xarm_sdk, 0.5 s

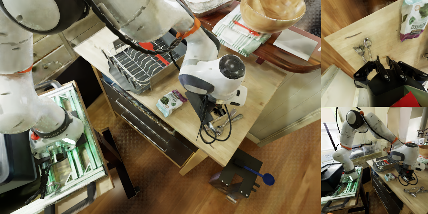R 600 -216 98, 17 10 -98, 4 99 10, 29. Camera 242 -420 777, 22 40 -89, 88 -47 0
arm.set_servo_cartesian([599.6, -215.9, 97.8, 174.0, 9.8, 176.9])
arm.set_gripper_position(289)

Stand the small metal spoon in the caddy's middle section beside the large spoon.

arm.set_servo_cartesian([607.8, -262.1, 62.8, 179.8, 9.5, 186.6])
arm.set_gripper_position(290)
